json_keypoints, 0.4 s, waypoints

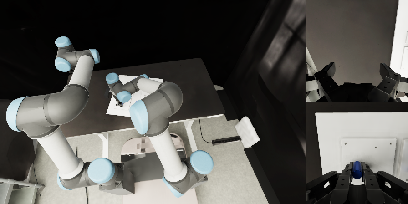R 491 198 40, -1 -1 -100, 98 -22 -1, 15. L 620 438 218, 0 0 -100, -21 -98 0, 84. Camera -170 -14 1076, 53 -2 -85, -7 -100 -2
{"right": {"points": [492.3, 199.5, 160.3, 474.1, 202.1, 40.4, 508.3, 194.6, 40.2]}, "left": {"points": [620.4, 437.1, 337.5, 609.0, 386.5, 217.4, 631.1, 488.5, 217.6]}}

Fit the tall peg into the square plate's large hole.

{"right": {"points": [490.4, 198.8, 164.5, 480.9, 200.4, 44.4, 500.5, 196.1, 44.5]}, "left": {"points": [620.4, 437.3, 337.4, 608.9, 386.6, 217.2, 631.0, 488.7, 217.5]}}
